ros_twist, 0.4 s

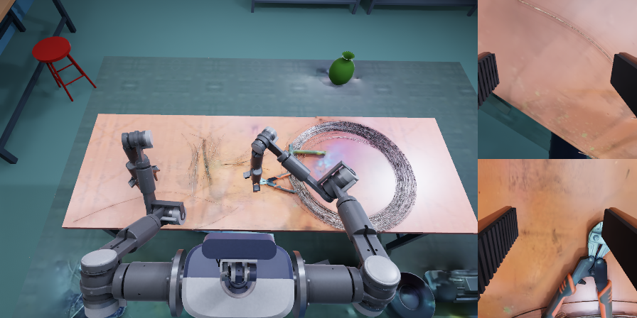R 473 -75 99, -2 -1 -100, 99 12 -2, 59. L 447 420 144, -8 1 -100, 64 -76 -6, 74. Camera -85 7 1345, 49 0 -87, 1 -100 1

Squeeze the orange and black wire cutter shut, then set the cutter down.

right_twist: {linear: {x: 0.114, y: -0.120, z: -0.017}, angular: {x: 0.02, y: -0.03, z: -0.35}}
right_gripper: {position: 0.075}
left_twist: {linear: {x: 0.000, y: 0.000, z: 0.000}, angular: {x: 0.00, y: 0.00, z: 0.00}}
left_gripper: {position: 0.074}
